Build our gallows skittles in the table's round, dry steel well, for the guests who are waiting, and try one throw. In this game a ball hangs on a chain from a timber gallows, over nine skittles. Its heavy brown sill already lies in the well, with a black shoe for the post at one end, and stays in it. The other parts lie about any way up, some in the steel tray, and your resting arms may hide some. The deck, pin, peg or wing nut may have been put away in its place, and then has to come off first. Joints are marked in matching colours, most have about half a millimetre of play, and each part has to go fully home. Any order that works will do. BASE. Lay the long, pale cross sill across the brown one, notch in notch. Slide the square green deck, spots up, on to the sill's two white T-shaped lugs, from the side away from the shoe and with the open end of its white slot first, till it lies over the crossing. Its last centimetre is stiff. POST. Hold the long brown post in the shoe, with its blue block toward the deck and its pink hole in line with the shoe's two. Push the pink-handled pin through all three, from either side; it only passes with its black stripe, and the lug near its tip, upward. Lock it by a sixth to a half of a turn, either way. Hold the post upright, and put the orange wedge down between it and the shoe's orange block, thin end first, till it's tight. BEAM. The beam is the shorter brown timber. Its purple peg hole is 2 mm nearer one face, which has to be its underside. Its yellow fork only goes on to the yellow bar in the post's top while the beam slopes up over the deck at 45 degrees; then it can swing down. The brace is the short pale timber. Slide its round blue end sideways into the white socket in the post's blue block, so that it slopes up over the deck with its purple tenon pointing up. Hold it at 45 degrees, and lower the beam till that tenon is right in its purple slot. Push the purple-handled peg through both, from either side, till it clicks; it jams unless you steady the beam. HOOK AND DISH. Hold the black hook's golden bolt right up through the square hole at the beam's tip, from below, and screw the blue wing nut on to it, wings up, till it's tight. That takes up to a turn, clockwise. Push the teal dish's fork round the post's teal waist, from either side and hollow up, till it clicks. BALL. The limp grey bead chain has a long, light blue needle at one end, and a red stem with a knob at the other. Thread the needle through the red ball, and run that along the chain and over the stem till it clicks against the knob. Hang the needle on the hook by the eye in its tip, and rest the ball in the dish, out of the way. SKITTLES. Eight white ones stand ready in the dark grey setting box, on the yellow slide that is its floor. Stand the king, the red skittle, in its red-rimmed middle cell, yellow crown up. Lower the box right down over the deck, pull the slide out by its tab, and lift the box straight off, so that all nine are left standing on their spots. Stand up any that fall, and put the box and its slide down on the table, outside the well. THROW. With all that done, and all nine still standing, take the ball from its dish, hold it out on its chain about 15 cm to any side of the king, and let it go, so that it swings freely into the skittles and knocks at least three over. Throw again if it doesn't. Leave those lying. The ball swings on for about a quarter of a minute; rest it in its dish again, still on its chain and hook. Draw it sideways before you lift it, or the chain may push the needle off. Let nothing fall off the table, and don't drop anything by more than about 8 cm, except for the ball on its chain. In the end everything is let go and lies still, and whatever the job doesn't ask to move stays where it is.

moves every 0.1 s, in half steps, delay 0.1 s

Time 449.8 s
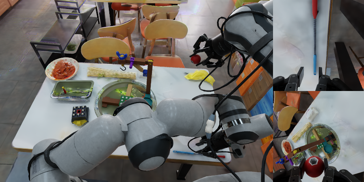C551 R559625389456582536558556441040e578576244 L576723332450586506488500401035e502619305

L499492490
L499496492
L496498494
L496500496
hold
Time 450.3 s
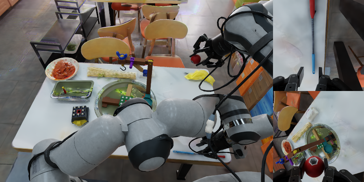C551 R559625389456582536558556441040e578576244 L576722331450586506488500401035e502619305

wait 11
L496512504
L492528505
L494528506
L494536504
L496536504
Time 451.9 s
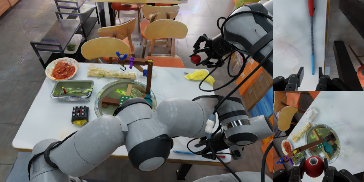C551 R559625389456582536558556441040e578576244 L574725331449586506487499401035e502619305

L498536502
L498534502
L502526502
L504526504
L504526504
